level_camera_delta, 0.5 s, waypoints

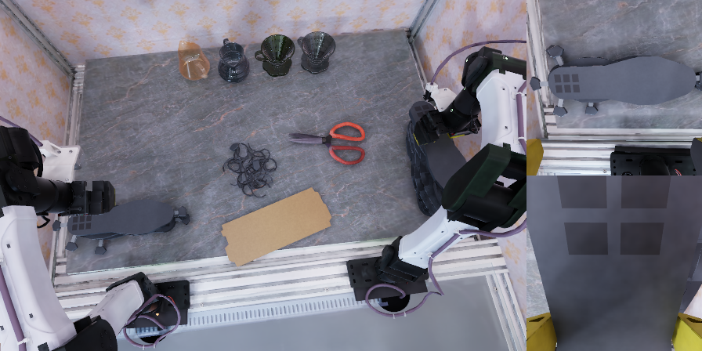R 423 730 352, 1 100 -6, 98 1 21, 67. L -381 621 166, -9 97 22, 99 8 7, 92. Camera 878, -2 94 33, 100 2 0

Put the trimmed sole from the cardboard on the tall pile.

R532536502495517499460 L500500500500501500501
